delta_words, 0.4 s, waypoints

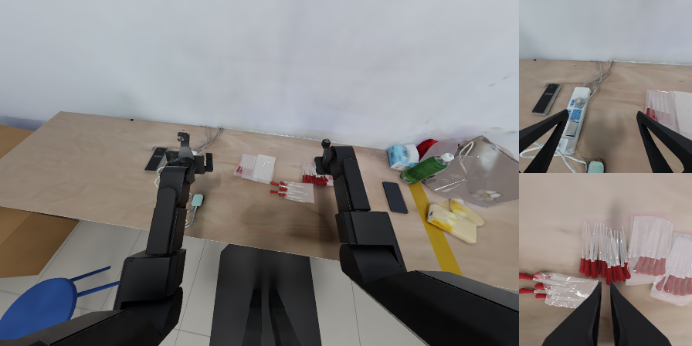R 265 556 322, 1 98 18, 100 -1 0, 12. L -247 446 335, -9 54 84, 99 13 2, 99. Base. Camera 643, -1 87 50, 100 1 0

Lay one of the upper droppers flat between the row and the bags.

R left 28 down 15 away 40 tipnear 5 close 1 L right 0 tipaway 0 B501500500
